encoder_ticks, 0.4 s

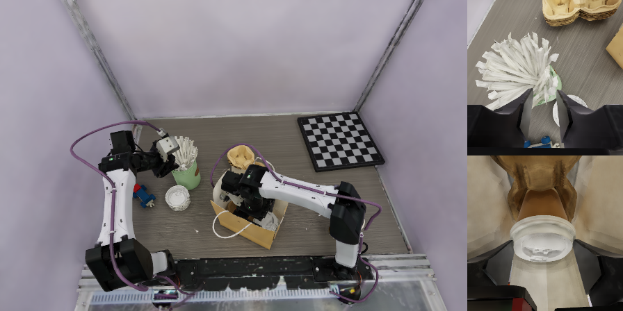R joints 61 109 94 -79 0 1, 148 -37 117, -4 -6 -100, 87 -49 0, 81. L joints 13 75 74 -54 51 63, 322 264 241, 52 -67 -53, -85 -49 -21, 33. Camera -138 49 940, 56 1 -83, -2 -100 -3
2738,3284,3112,1150,2051,2056,81,2195,2906,2884,1435,2623,2770,33

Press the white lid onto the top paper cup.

2739,3288,3129,1140,2050,2057,87,2195,2906,2884,1435,2623,2770,33
